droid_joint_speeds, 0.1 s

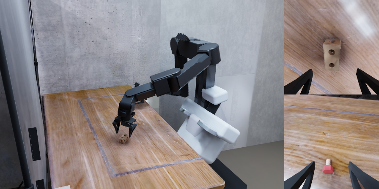R joints 5 -1 14 -108 3 -1 41, 416 -91 60, 87 18 -46, 21 -98 1, 62. L joints 74 -27 -93 39 -57 -52 49, 606 344 58, 12 -3 -99, -73 67 -11, 75. Camera 978 1694 798, -31 -89 -34, -94 33 0

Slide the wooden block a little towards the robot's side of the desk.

[-0.02, 0.07, 0.09, 0.00, -0.07, -0.04, 0.01, 0.39, 0.00, 0.00, 0.00, -0.01, 0.01, 0.01, 0.01, 0.24]
